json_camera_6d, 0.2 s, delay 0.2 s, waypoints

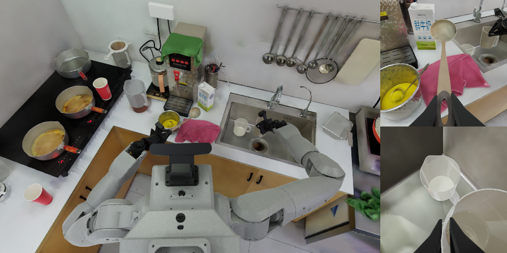R 447 -7 1523, -38 -7 92, 83 -46 31, 8. L -113 30 1252, 65 -38 66, 72 57 -39, 14. Camera 1492, -1 -55 -83
{"right": {"position": [0.447, -0.007, 1.523], "rotation": [-0.400, -0.886, -0.234, 0.835, -0.458, 0.306], "gripper": 0.008}, "left": {"position": [-0.113, 0.030, 1.252], "rotation": [0.227, -0.730, -0.645, 0.724, 0.569, -0.389], "gripper": 0.014}}

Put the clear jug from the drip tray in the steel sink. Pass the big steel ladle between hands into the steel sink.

{"right": {"position": [0.467, 0.004, 1.575], "rotation": [-0.413, -0.873, -0.257, 0.817, -0.481, 0.319], "gripper": 0.000}, "left": {"position": [-0.053, 0.036, 1.259], "rotation": [0.229, -0.714, -0.662, 0.698, 0.594, -0.400], "gripper": 0.000}}
